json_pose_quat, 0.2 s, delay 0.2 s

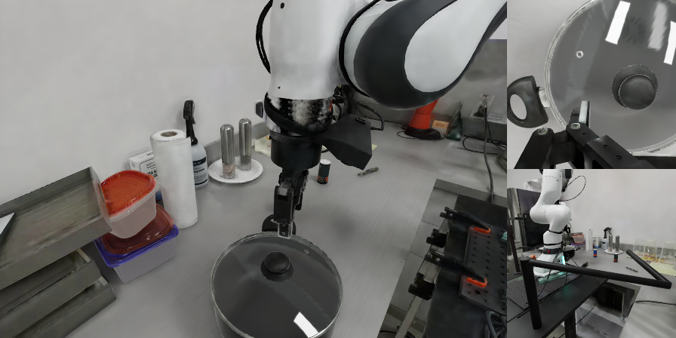R 422 343 233, -3 0 -100, -32 95 1, 76. Camera 246 656 523, 56 -68 -48, -77 -64 1
{"arm": {"position": [0.422, 0.343, 0.233], "rotation": [0.013, 0.163, -0.986, -0.004], "gripper": 0.076}}

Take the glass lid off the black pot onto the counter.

{"arm": {"position": [0.426, 0.360, 0.224], "rotation": [0.001, 0.168, -0.986, 0.000], "gripper": 0.077}}
